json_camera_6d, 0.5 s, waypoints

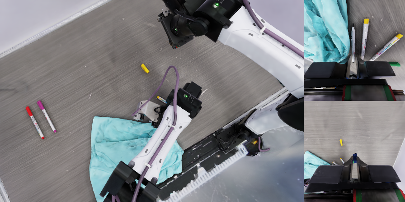R 67 -193 612, -26 -24 93, 85 -52 10, 13. L 73 91 729, -22 29 93, 21 -92 33, 18. Camera 752, 0 -19 -98
{"right": {"position": [0.067, -0.193, 0.612], "rotation": [-0.463, -0.818, -0.340, 0.847, -0.522, 0.103], "gripper": 0.013}, "left": {"position": [0.073, 0.091, 0.729], "rotation": [-0.954, -0.266, -0.141, 0.208, -0.920, 0.333], "gripper": 0.018}}

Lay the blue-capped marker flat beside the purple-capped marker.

{"right": {"position": [0.067, -0.193, 0.612], "rotation": [-0.460, -0.822, -0.336, 0.850, -0.517, 0.101], "gripper": 0.000}, "left": {"position": [0.077, 0.092, 0.730], "rotation": [-0.954, -0.269, -0.134, 0.216, -0.924, 0.317], "gripper": 0.018}}
